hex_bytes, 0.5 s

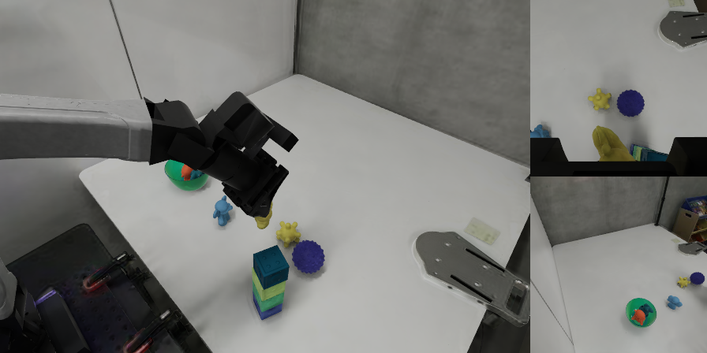R -13 432 370, 51 78 36, 60 -1 -80, 33. Camera 721, 0 69 73, 100 0 0

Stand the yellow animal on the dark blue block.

796A226867667F68ABFFF
